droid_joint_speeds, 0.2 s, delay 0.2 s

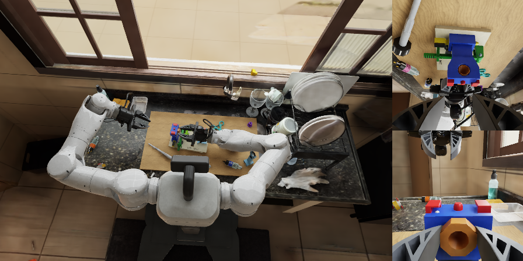R joints -13 -51 -32 -91 76 -39 21, 391 83 113, 13 99 1, 99 -13 -1, 32. L joints 21 -11 -20 -89 132 -5 81, 384 247 201, 1 -79 -61, 100 1 1, 37. Camera -178 -25 1209, 47 2 -88, 6 -100 1

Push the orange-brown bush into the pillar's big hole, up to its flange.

[0.00, 0.00, 0.00, 0.00, 0.00, 0.00, 0.01, 1.00, 0.16, 0.29, 0.07, -0.13, -0.36, -0.16, -0.36, 0.58]
